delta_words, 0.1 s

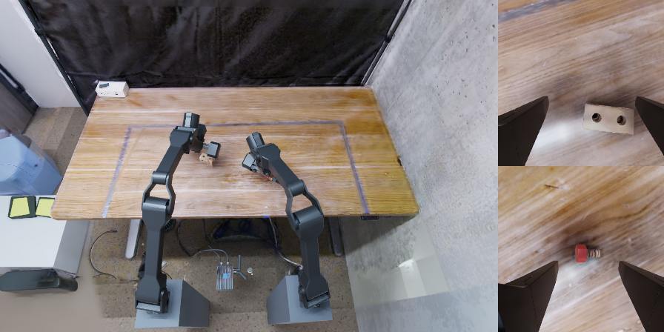R 95 916 535, 16 94 29, 88 -1 -48, 61. L -183 912 655, 13 87 47, 96 0 -28, 86. Camera 980, 2 85 53, 100 -2 0

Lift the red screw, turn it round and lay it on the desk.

R right 2 down 11 away 2 tipaway 0 open 1 L right 3 up 4 near 11 tipnear 2 cw 2 open 1
